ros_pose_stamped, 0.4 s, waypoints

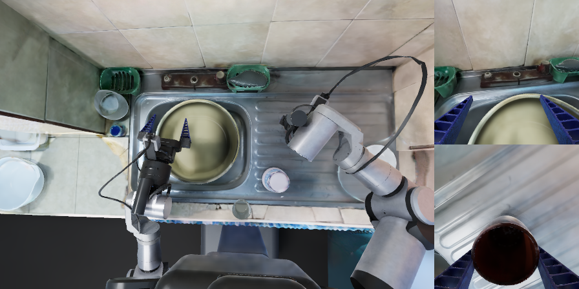R 422 -203 59, 23 -13 -97, -50 -87 0, 79. L 443 226 125, 96 -13 -25, -13 -99 0, 103. Camera 303 4 896, 7 8 -99, 2 -100 -8
right_pose: {position: {x: 0.4219, y: -0.2032, z: 0.0587}, orientation: {x: 0.957, y: -0.258, z: 0.127, w: 0.033}}
right_gripper: {position: 0.0787}
left_pose: {position: {x: 0.4431, y: 0.2256, z: 0.1255}, orientation: {x: 0.788, y: -0.050, z: 0.613, w: 0.041}}
left_gripper: {position: 0.1034}

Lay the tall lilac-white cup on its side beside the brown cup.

right_pose: {position: {x: 0.4229, y: -0.2034, z: 0.0579}, orientation: {x: 0.957, y: -0.258, z: 0.127, w: 0.034}}
right_gripper: {position: 0.0930}
